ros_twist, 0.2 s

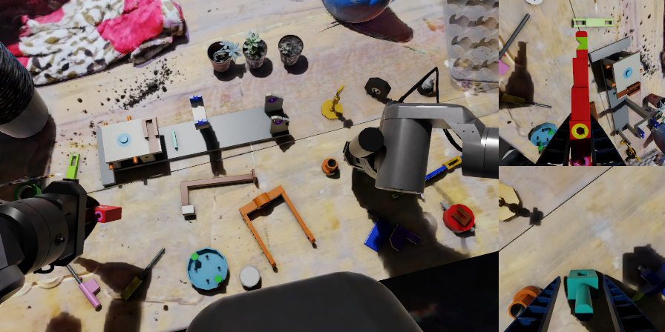R 355 -303 23, 22 -14 -97, -52 -86 1, 55. L 333 214 169, 32 -13 -94, 90 -26 35, 20. Camera 144 -7 841, 30 -6 -95, -21 -98 0

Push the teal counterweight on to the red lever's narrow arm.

right_twist: {linear: {x: -0.001, y: -0.002, z: -0.017}, angular: {x: 0.00, y: 0.00, z: 0.00}}
right_gripper: {position: 0.050}
left_twist: {linear: {x: 0.000, y: 0.000, z: 0.000}, angular: {x: 0.00, y: 0.00, z: 0.00}}
left_gripper: {position: 0.000}
